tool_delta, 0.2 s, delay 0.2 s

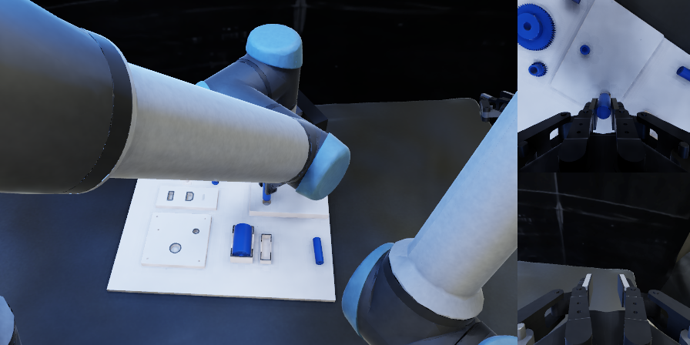R 461 545 670, -4 45 89, 99 -10 10, 30. L 31 637 538, 0 100 1, 50 0 -87, 15. Camera 717, 2 75 66, 100 -2 0

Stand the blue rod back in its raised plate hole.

R500500500500500500501 L499501509500500500485
